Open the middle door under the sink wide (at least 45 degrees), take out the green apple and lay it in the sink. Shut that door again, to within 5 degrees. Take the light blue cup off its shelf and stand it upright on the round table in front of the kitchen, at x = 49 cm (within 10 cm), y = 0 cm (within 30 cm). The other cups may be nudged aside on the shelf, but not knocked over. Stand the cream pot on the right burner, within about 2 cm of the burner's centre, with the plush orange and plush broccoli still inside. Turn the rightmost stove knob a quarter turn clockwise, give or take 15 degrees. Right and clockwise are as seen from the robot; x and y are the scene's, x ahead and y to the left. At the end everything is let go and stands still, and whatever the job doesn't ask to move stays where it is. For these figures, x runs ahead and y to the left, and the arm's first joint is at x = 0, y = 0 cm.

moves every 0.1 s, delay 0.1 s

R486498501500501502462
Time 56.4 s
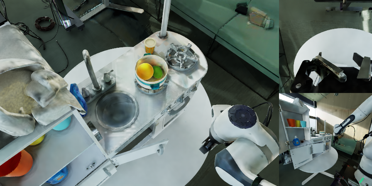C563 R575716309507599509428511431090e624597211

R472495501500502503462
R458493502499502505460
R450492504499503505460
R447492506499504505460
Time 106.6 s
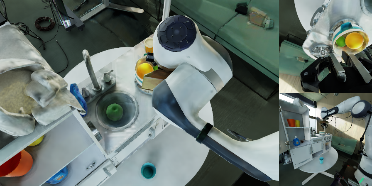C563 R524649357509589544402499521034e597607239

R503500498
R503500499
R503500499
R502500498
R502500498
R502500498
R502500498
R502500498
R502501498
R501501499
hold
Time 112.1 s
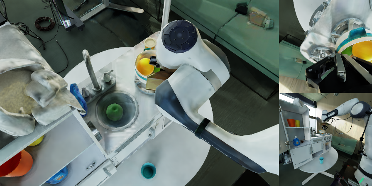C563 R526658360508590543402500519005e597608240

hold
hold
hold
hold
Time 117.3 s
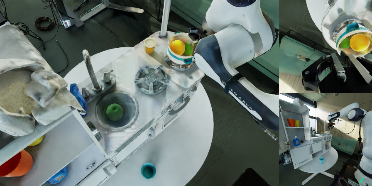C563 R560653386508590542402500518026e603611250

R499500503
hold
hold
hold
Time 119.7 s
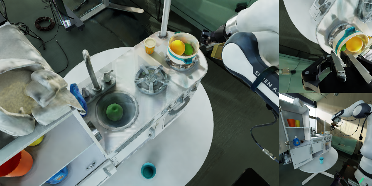C563 R562657383472588539407465513026e612605242

R511511480502498525500
R512511481502499525500
R512514480503501525500
R512516479503502525500
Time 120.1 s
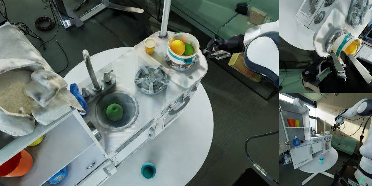C563 R563660377447576538421440509026e616602236

R512521478505505524505
R511525476506508523505
R510529474506511521508
R510533471506513520500
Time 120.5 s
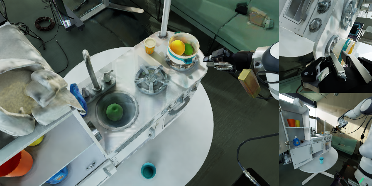C563 R564666371429556542441419508031e619600230

R509534469506514519508
R508535468506515519500
R508535468506516519508
R508535468506516519500
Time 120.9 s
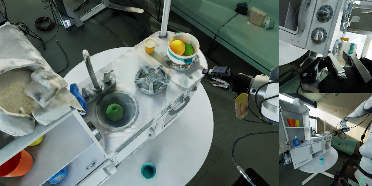C563 R563676364424534555463407507040e620599226

R507531469506514518507
R506526473505511516500
R507520478504509514500
R506511485503506510500
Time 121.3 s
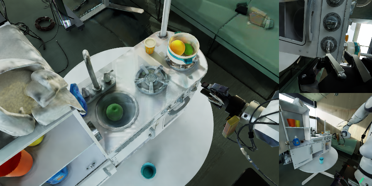C563 R564687355429515568484401505047e621599224

R505508489503505508505
R503507491502504507505
R502508492502504507500
R502510492501504506500
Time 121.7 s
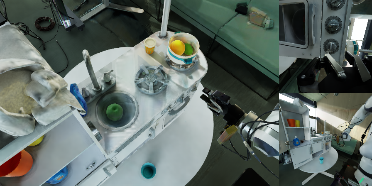C563 R564689352431508572491400502053e621599224

R502511494501503506500
R502512495501503505500
R501512496501503505500
R501512497500503505500
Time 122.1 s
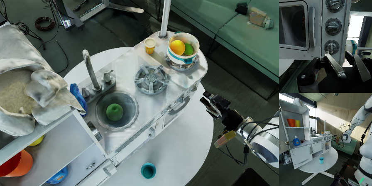C563 R565690349433502574497400500053e621599225

R500510498500502503500
R500508500
R501506502
R501504502
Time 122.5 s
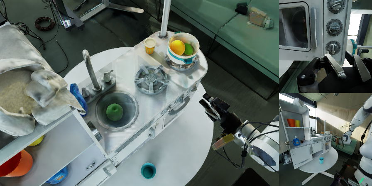C563 R565692348435500576499400499053e620599226

R501504502
R500504502
R499504502
R499503501
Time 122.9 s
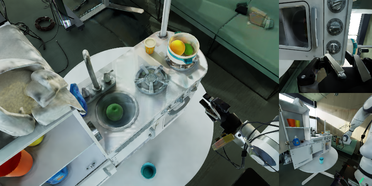C563 R565693348435500576500400499053e620599226

R499501502
hold
R500499502
R500498502
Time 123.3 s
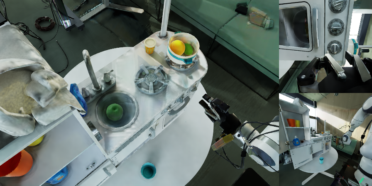C563 R565694348435500576500400500053e620599227

hold
hold
hold
hold
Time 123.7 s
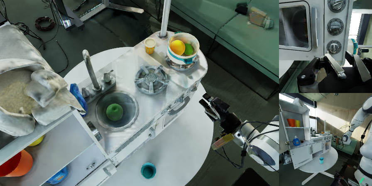C563 R565693349435499576500400499053e620599227

hold
R491502510499500500474
R483502520499500500474
R478503524499500500476
R477505524499500500487
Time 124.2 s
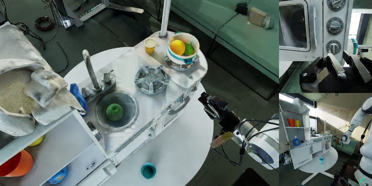C563 R563692351435498576501400499035e619600229

R482506518
R487506513
R493505508
R496503504
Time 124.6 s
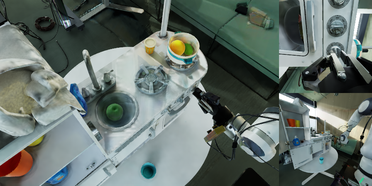C563 R558693356435498576502400498026e616601234

R498503502
R498502500
R498502500498500498474
R498502500498500498474
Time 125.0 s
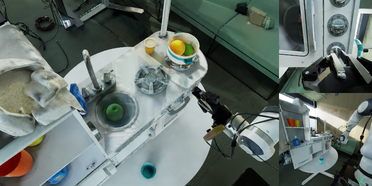C563 R558693357435498576501400498024e616602235

R498501500498500499476
R499500500499500500487
R500500499499500500491
R500500499499500500491
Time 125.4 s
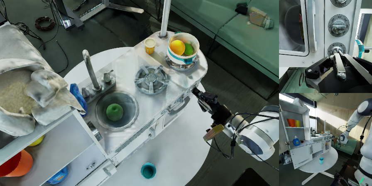C563 R558693357435499576500400499009e616602235

R500500499499500500491
hold
hold
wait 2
R500500499488500513491
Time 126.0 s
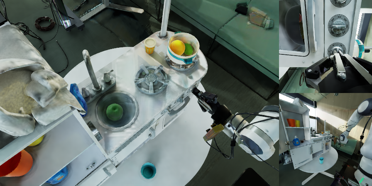C563 R558693357435500576500400500009e616602235

R500500499476500526491
R500500499467500535491
R500500499463500540491
R500500499462500542491
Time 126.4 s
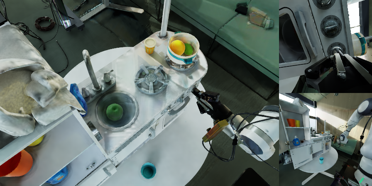C563 R558693357435500576525406522009e616602234

R500500499461500543491
R500500499461500544491
R500500499461500545491
R500500499461500545491
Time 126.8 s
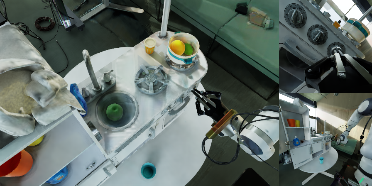C563 R558694357435502576564447556009e616601234

R500500499461500545491
R500500499473500532491
R500500499485500520491
R500500499494500510491
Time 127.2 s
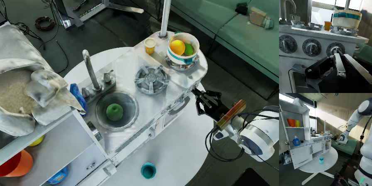C563 R558694357435502576575489565009e616601234

R500500499498500506491
R500500499500500504491
R500500499500500503491
R500500499501500503521
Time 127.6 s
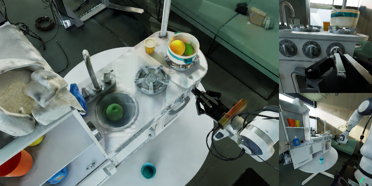C563 R558694357435502576576495565009e616601234

R500500499501500503521
R500500499501500502521
R501500500501500502511
R502499500
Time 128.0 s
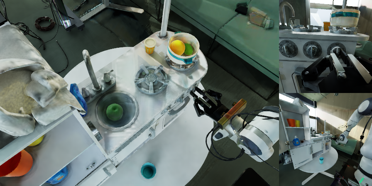C563 R557694357435502576576496565029e616601234

R502499500
R503499500
R503499500
R503499500
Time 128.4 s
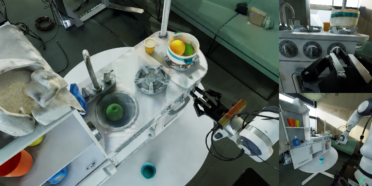C563 R557694357435501576576496565030e616602235

R502499500
hold
hold
R506498491500500500511
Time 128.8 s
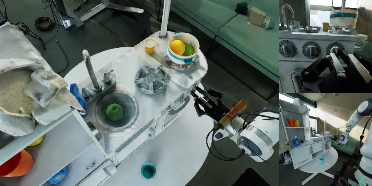C563 R558694358435500576576497565030e616602235

R511497485500500500511
R515495481500500500509
R512493483
R511490483501499499511
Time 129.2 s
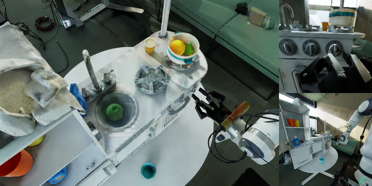C563 R561695355436500577577498564041e616601234

R509490483501499499511
R509490484501498499509
R509491485
R509491486
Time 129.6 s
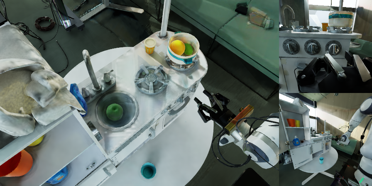C563 R563694352436500577577497564052e618600231

R508492486
R507492486
R506493488
R504493491
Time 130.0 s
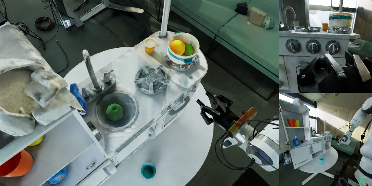C563 R565693350436500577576497564052e619600228

R503493493
R501493494
R501494495
R501494495
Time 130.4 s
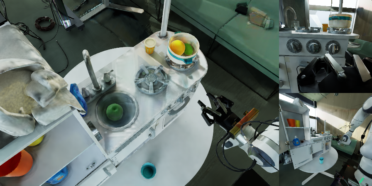C563 R566693349435500576576497565052e620599227

R501495496
R501496497
R501498498
hold
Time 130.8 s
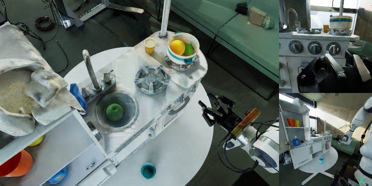C563 R566691348435500576576496565052e621599225

hold
R500502501
R500502502
R500502502
R500502502
R500502502
R500502502
R499502502
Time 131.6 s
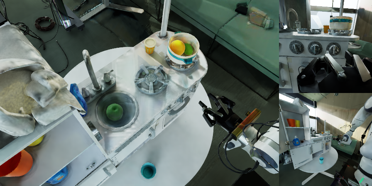C563 R566691347435500576576497565052e621599225

R499501502
R499501502
R499501502
R499501502
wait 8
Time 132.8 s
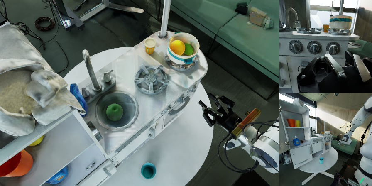C563 R566692348435500576576496565052e621599225

hold
hold
hold
hold
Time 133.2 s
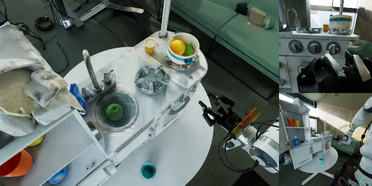C563 R566692348435500576576496565052e621599225

hold
hold
hold
hold
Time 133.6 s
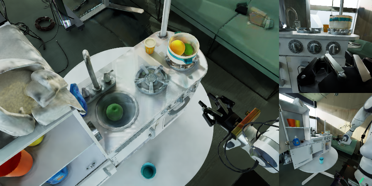C563 R566692348435500576576496565052e621599225

done
